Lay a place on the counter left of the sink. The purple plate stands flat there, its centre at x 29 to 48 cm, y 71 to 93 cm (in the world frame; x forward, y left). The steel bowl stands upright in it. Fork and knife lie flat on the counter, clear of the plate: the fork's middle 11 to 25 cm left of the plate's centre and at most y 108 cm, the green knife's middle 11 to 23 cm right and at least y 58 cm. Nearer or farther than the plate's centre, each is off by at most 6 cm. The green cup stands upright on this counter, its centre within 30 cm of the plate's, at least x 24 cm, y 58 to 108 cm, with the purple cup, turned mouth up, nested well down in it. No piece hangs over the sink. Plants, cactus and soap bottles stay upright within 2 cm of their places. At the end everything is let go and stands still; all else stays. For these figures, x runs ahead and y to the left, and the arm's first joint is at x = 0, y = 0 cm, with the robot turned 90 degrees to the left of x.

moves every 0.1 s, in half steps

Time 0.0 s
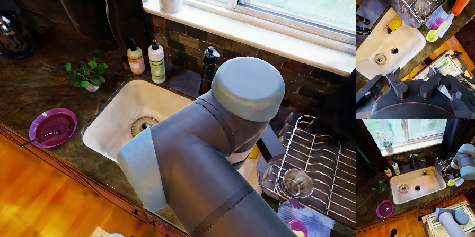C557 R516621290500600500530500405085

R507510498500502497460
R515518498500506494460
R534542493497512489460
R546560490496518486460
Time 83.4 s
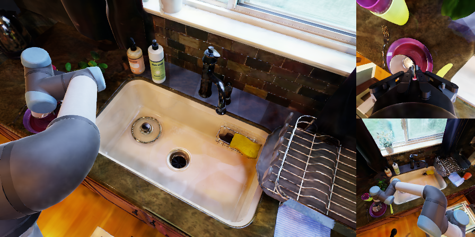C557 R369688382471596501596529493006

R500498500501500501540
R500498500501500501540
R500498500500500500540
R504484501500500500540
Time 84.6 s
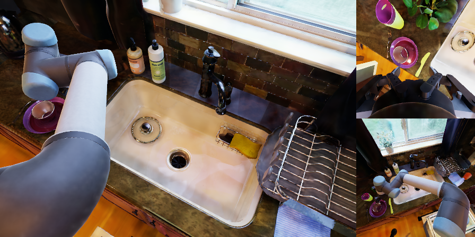C557 R389661374471596502595529494085

R573434461
R547456475
R533470481
R514486491
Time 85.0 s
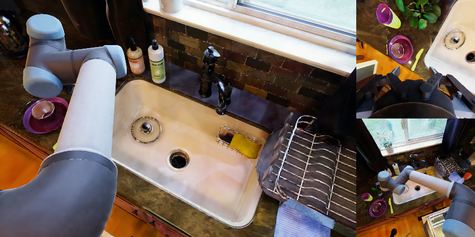C557 R397654370471596502595529494085

R507494495
hold
hold
hold
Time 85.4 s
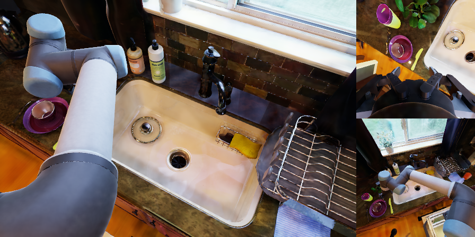C557 R398653369471596502595529494085

hold
hold
hold
hold
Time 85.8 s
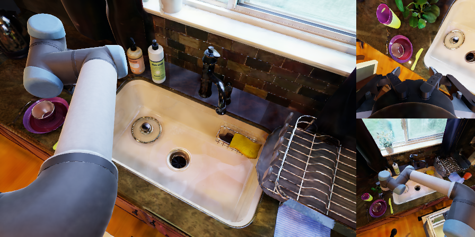C557 R398653369471596502595529494085

hold
hold
hold
hold
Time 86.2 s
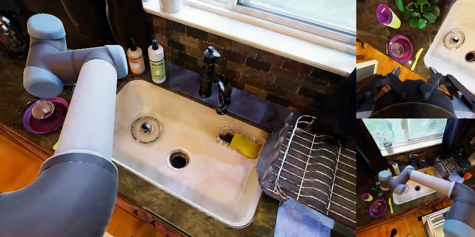C557 R398653369471596502595529494085

done
